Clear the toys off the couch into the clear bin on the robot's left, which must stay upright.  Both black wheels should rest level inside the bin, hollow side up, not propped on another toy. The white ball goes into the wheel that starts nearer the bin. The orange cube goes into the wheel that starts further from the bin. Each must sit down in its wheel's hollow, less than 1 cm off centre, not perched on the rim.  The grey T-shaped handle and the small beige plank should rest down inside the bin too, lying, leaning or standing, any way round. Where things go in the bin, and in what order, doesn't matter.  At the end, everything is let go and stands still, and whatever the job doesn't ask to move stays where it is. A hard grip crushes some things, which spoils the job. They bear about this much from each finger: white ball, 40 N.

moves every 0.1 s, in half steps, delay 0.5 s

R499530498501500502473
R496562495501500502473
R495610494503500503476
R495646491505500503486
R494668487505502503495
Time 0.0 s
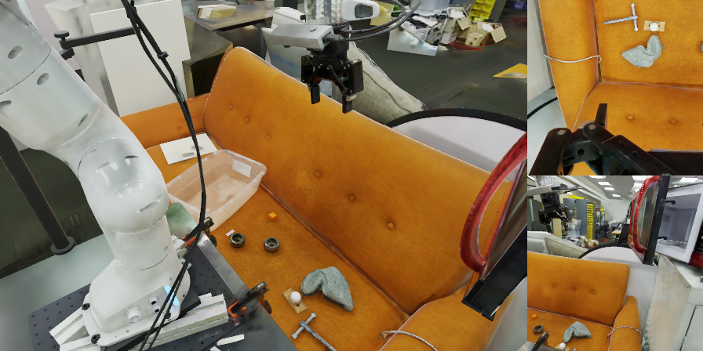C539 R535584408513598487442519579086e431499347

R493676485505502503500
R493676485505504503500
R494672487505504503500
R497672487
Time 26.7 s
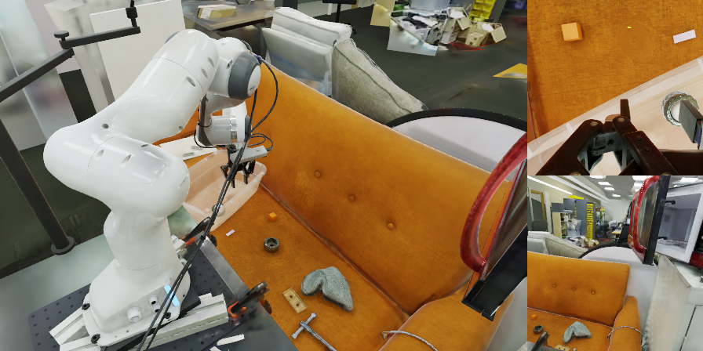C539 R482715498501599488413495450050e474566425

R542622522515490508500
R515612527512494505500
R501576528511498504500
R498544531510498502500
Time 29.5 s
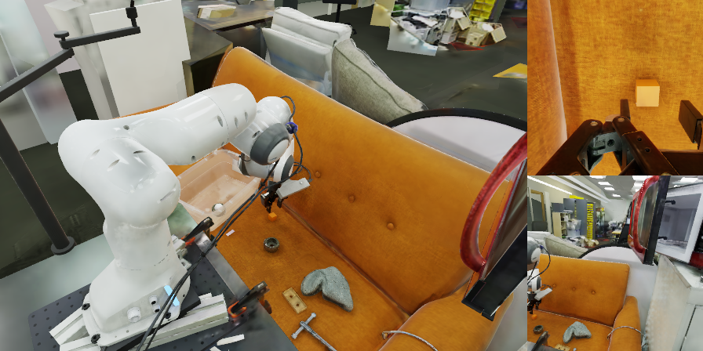C539 R509746494492600499419493442050e488599415

hold
hold
hold
R499500496
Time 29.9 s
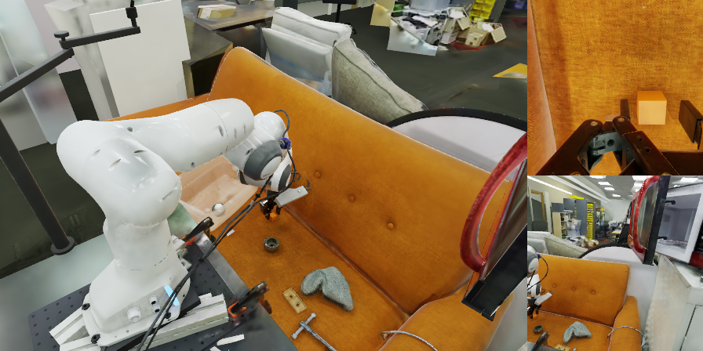C539 R508753494493600500419494442050e485607415

R499500496
hold
hold
hold
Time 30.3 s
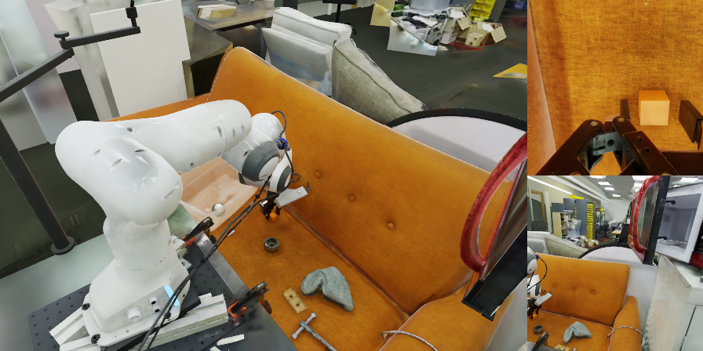C539 R508754494493600500419494442050e484608415

hold
hold
hold
hold
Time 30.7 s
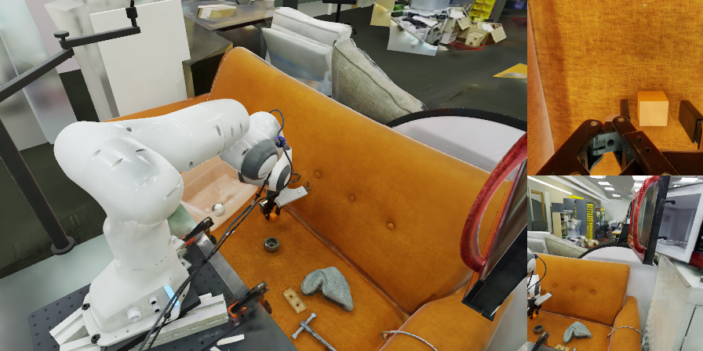C539 R508754494493600498419493442050e483608416

hold
R499500498500500500460
R499500498500500500460
R499500498500500500460
R499500498500500500462
R499500498500500500472
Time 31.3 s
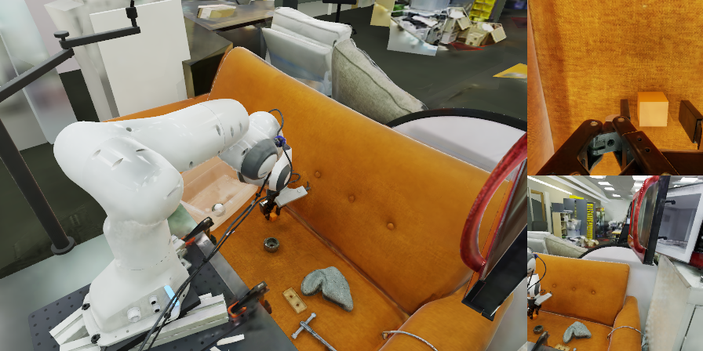C539 R508754494493600497419493442050e483608416

R499500498500500500475
R499500498500500500475
R499500498500500500475
hold
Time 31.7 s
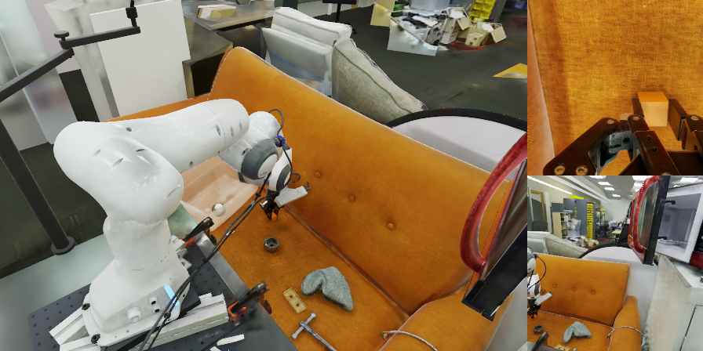C539 R508754494493600497419493442025e483608416

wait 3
R502468499
R504434499
R505404456499520498490
R507382413497538497490
R502388358495556497490
R488402308492564499490
R453438267484566506490
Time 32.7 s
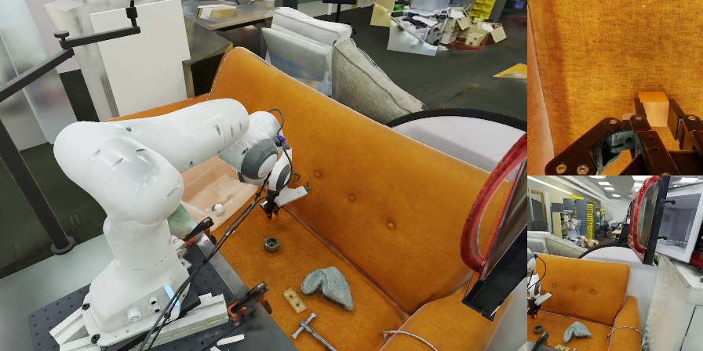C539 R508753494492600497419492441025e484604416

R415470241481564511490
R401508287484548512490
R421522362491532508490
R457506444498518501490
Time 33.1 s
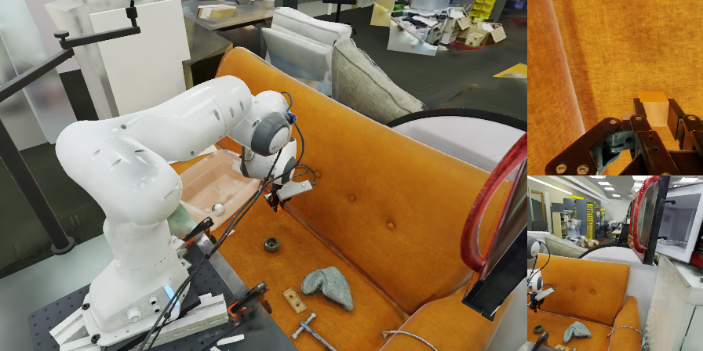C539 R519736487499600503406500465025e490586416

R484492493502510499490
R496484514503506497490
R500484518505504496490
R500484518
